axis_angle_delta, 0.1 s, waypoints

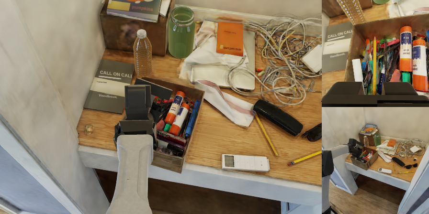R 538 159 79, 64 12 -76, -3 -98 -19, 5. Camera 165 6 816, 52 13 -84, 25 -97 0

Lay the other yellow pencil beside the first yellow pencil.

position: 0.5 0.1 6.5; rotation: 0.19 -0.98 -0.08 7.7; gripper: 0.0
